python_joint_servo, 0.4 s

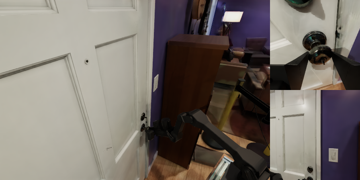R joints -14 172 88 59 -21 6, 573 -83 -183, 91 13 -39, 4 -97 -24, 49. Camera 125 483 612, 61 -60 -52, -71 -70 -3
arm.servo_j([-0.250, 3.002, 1.538, 1.030, -0.363, 0.099])
arm.gripper.move(0.049)

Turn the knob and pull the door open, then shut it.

arm.servo_j([-0.253, 3.001, 1.549, 1.009, -0.375, 0.097])
arm.gripper.move(0.048)
